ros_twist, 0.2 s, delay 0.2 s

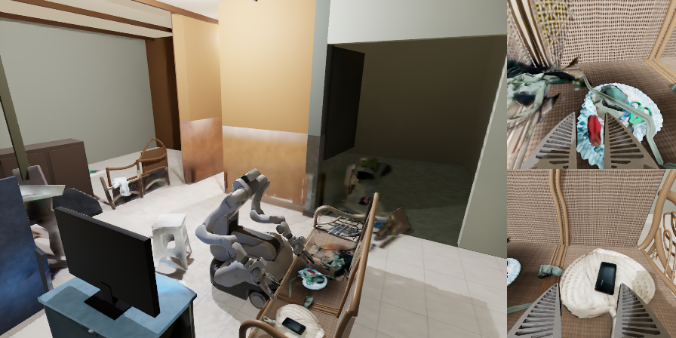R 412 -477 181, 78 6 -62, 7 -100 0, 98. L 500 10 69, 74 -12 -66, -15 -99 0, 48. Camera 887 -1717 1359, -43 85 -30, 89 45 0

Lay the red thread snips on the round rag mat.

right_twist: {linear: {x: 0.000, y: 0.000, z: 0.000}, angular: {x: 0.00, y: 0.00, z: 0.00}}
right_gripper: {position: 0.100}
left_twist: {linear: {x: -0.088, y: 0.182, z: 0.138}, angular: {x: -0.03, y: -0.09, z: -0.43}}
left_gripper: {position: 0.083}
